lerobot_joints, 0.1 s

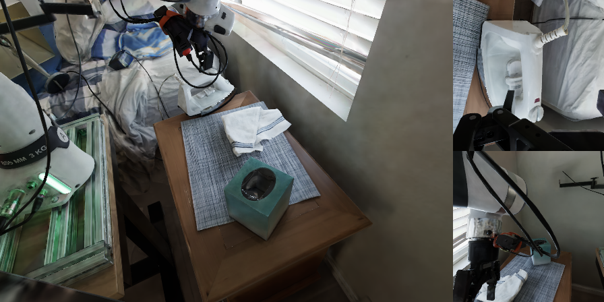R joints 10 13 7 -138 51 141 -35, 432 228 208, -13 51 -85, -12 84 52, 87. Camera 276 -500 552, 18 66 -73, 91 -40 -13
{"j1.pos": 10.4, "j2.pos": 12.7, "j3.pos": 7.4, "j4.pos": -138.3, "j5.pos": 51.2, "j6.pos": 141.2, "j7.pos": -34.9, "grip.pos": 100}

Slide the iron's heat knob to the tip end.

{"j1.pos": 9.2, "j2.pos": 17.5, "j3.pos": 8.5, "j4.pos": -137.0, "j5.pos": 58.0, "j6.pos": 143.3, "j7.pos": -43.2, "grip.pos": 100}
